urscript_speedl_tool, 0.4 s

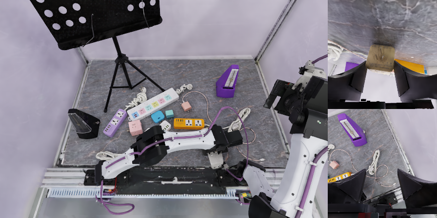R 410 542 326, 31 59 75, 92 0 -38, 79. L 197 807 294, 11 95 29, -97 16 -17, 61. Camera 850, -3 87 49, 100 3 0

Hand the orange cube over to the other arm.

speedl(in_tool([0.000, 0.000, 0.000, 0.00, 0.00, 0.00]), a=5) # right
rq_move(26) # right
speedl(in_tool([-0.027, -0.024, -0.071, 0.25, 0.16, -0.72]), a=5) # left
rq_move(123) # left
